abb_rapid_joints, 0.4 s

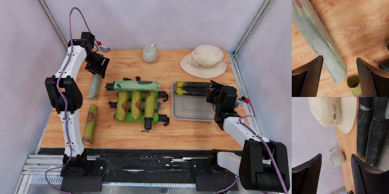R joints -5 68 23 20 10 96, 364 -335 140, 87 -25 -42, -40 13 -91, 49. L joints -3 132 127 -68 8 23, 487 270 112, 27 -16 -95, -45 -89 2, 58. Camera -110 -2 859, 51 1 -86, -1 -100 -2
T_ROB_R: MoveAbsJ [-4.9,67.8,23.3,19.8,9.8,95.8], vmax, fine, tool0;
T_ROB_R: g_MoveTo 48.9;
T_ROB_L: MoveAbsJ [-3.0,132.4,126.9,-67.7,7.8,22.8], vmax, fine, tool0;
T_ROB_L: g_MoveTo 57.9;

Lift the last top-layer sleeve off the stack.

T_ROB_R: MoveAbsJ [23.6,68.4,22.4,33.7,53.1,101.0], vmax, fine, tool0;
T_ROB_R: g_MoveTo 70.1;
T_ROB_L: MoveAbsJ [-16.1,127.1,136.8,-86.9,15.9,57.5], vmax, fine, tool0;
T_ROB_L: g_MoveTo 78.6;
